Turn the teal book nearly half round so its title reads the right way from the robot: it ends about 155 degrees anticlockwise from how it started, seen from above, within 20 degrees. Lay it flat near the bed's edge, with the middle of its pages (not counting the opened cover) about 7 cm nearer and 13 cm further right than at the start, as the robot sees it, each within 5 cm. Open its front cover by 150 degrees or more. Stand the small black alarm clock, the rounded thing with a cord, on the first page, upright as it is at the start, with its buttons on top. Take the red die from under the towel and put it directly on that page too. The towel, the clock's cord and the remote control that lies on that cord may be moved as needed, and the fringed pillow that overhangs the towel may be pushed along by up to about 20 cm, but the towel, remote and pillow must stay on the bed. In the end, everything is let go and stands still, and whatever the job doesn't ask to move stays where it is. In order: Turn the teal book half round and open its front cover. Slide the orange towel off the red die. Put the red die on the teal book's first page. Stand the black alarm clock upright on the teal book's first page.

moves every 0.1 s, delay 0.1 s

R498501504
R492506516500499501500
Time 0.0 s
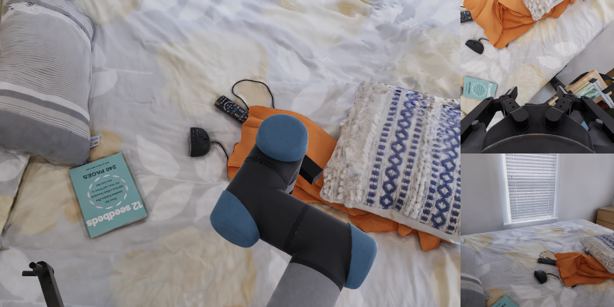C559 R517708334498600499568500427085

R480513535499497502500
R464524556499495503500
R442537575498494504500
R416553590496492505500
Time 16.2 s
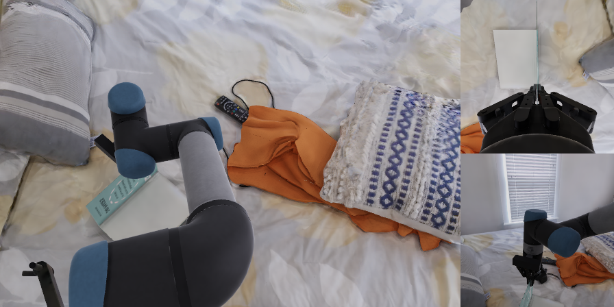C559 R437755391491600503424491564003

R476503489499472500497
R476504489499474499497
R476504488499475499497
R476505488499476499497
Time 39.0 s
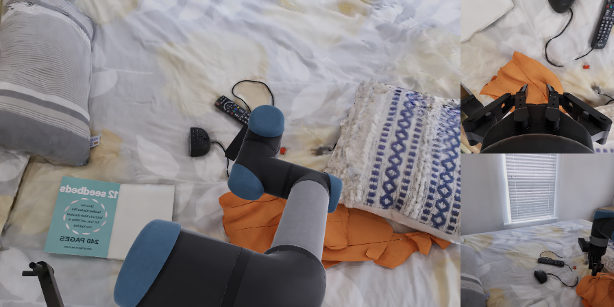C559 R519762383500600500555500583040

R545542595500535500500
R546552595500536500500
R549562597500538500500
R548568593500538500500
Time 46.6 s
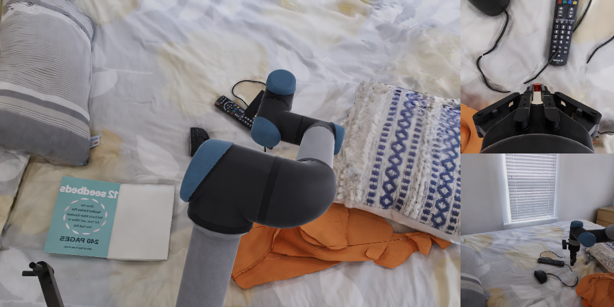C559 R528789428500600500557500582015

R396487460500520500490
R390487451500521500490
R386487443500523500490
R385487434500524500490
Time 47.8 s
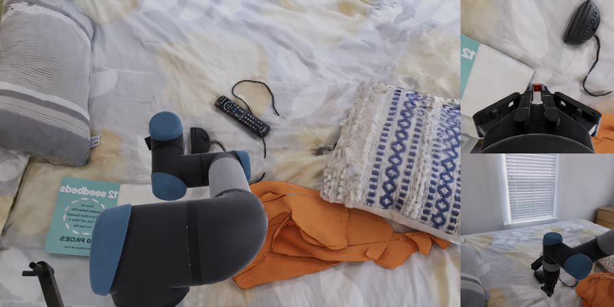C559 R459780386500600500590500544015

R441496411500521500490
R450497417500519500490
R460498425500517500490
R468499436499514500490
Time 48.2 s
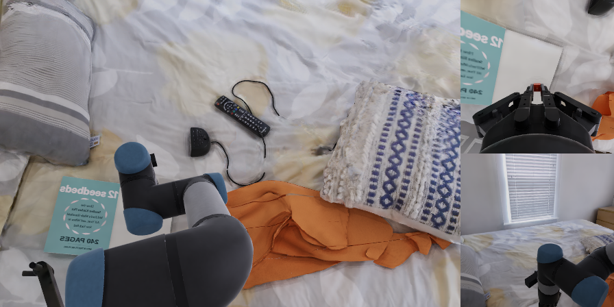C559 R444779365500600500596500527015

R477500448499511500490
R484501462499508500490
R491501475500505500490
R495501485
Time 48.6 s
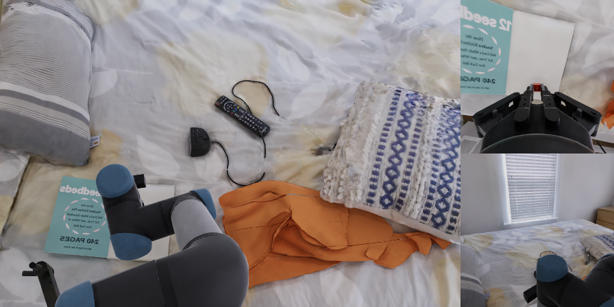C559 R437778352500600500598500517015

R498501491
R499502495
R500502497
R501502498
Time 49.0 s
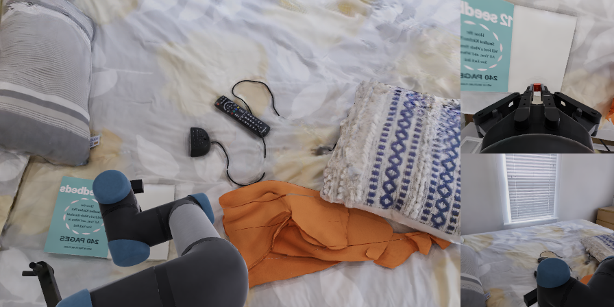C559 R436778349500600500599500516015

hold
hold
hold
hold
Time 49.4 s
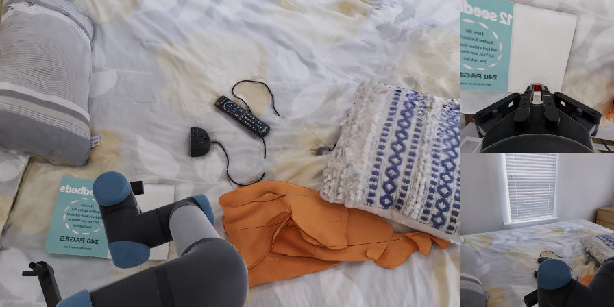C559 R436779348500600500599500515015

hold
R500506501
R500512500
R500517500
R500519499
R500520499
R501520499
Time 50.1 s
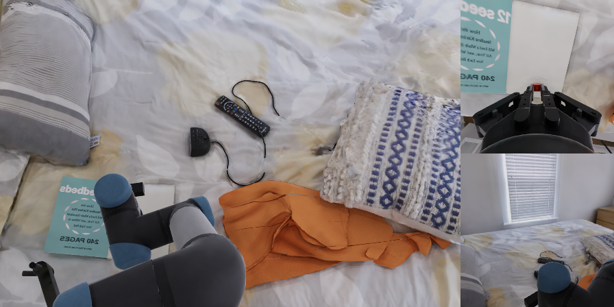C559 R436781349500600500599500516015

R500519499
R500519499
R500514500499500500519
R500510500499500500519
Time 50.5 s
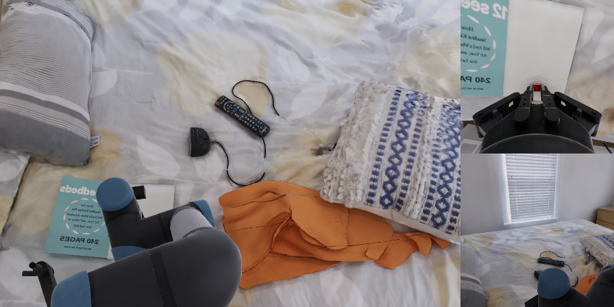C559 R436786349500600500599500516015

R500506499499500500519
R500504499500500500519
R500503500500500500513
hold
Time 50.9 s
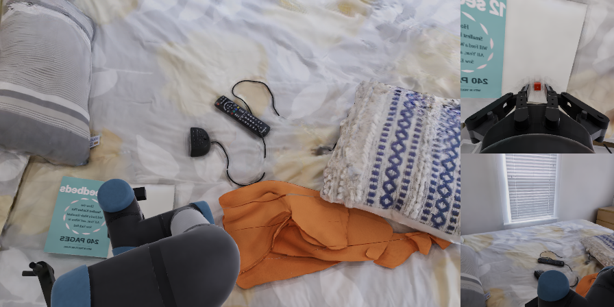C559 R437788348500600500599500516034

hold
hold
hold
hold
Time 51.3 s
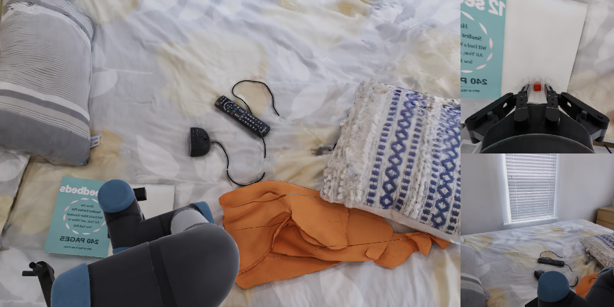C559 R436788349500600500599500516034

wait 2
R500494500500500500540
R500490500500500500540
R500486500500500500540
R500482500500500500540
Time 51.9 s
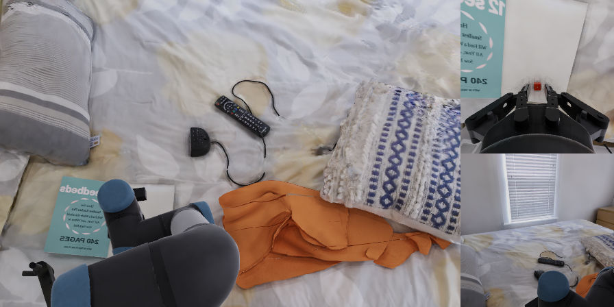C559 R437788348500600500599500516040

R500480501500500500539
R499479502500500500525
R499479502501500500512
R499478502501500500512
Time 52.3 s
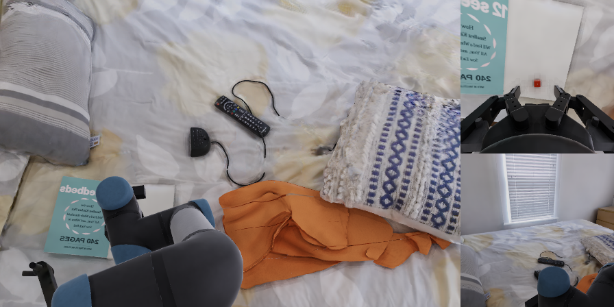C559 R437784348500600499599500516078

R499483502
R499487502
R499491502
R499494502
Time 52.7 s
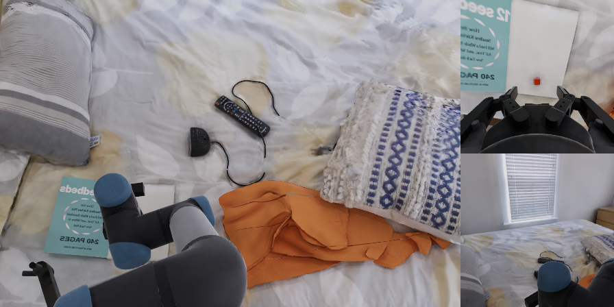C559 R437780348500600499599500516085

R499496502
R499497502
R499498502
hold
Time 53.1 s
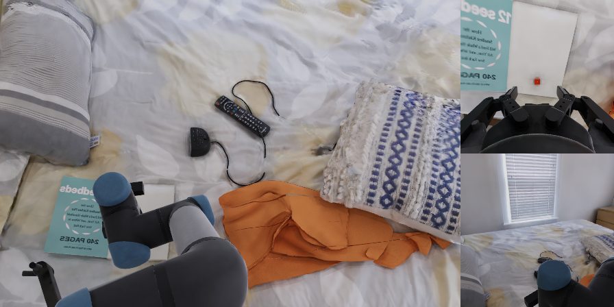C559 R437779348500600500599500516085

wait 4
R501501506
R503500524
R507500550
R514500581499501500500
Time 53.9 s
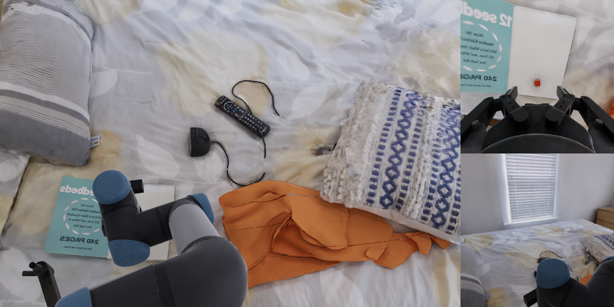C559 R436779351500600500599500516085

R524501610499502500500
R536504634
R532504609
R543507617500503500500
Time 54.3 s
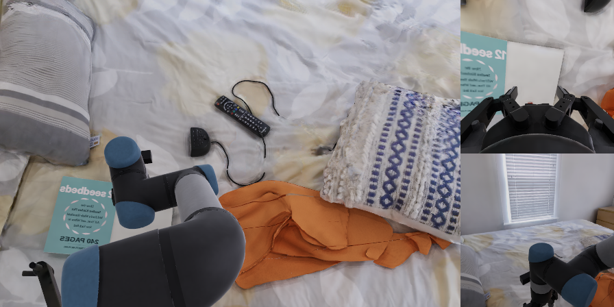C559 R439778370500600500599500515085

R554510621
R545509596
R556512601
R563514599499502500500
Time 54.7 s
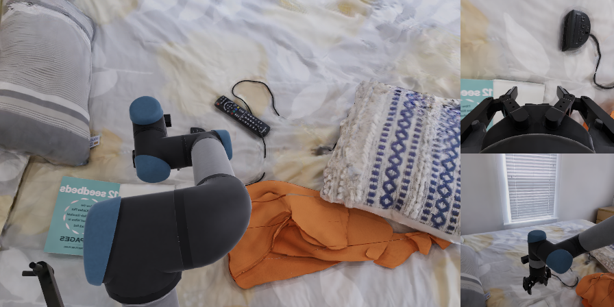C559 R450780402500600501599500513085

R568515597
R567515587499502500500
R555513566
R538511543
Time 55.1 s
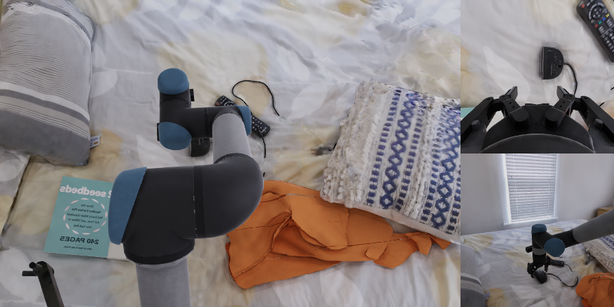C559 R465782425500600500599500511085

R524508524
R513506512
R507505505
R504504502
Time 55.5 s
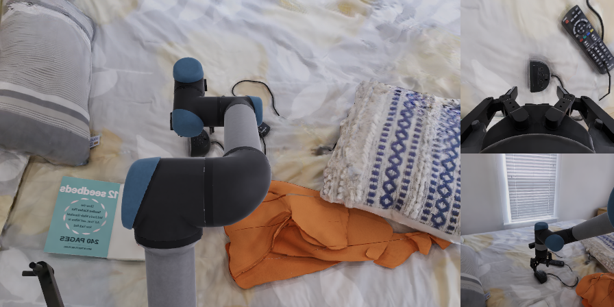C559 R472784433500600500599500511085

R502504500
R502503500
R501503500
hold
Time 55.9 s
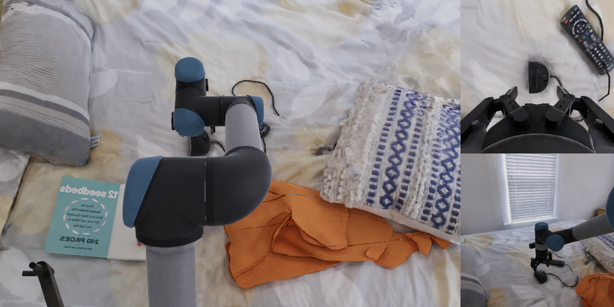C559 R472784434500600500599500511085

hold
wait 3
R500504502
R501510504500501500500
R501515507
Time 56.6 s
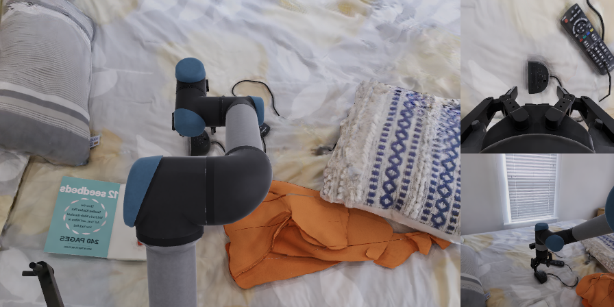C559 R473785434500600500599500511085

R502518508500502500500
R502521508
R502522507
R502523505
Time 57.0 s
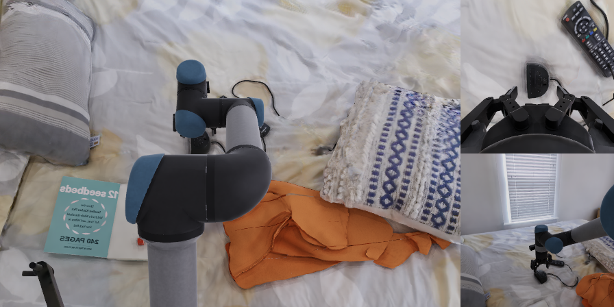C559 R473789435500600499600500510085

R501524504
R501524503
R501524502
R500525501
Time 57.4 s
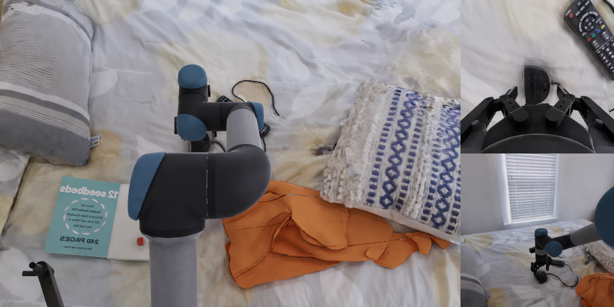C559 R473795436500600499600500509085

R500524501
R500518500501501500460
R500513500500501500460
R500508500500501500460
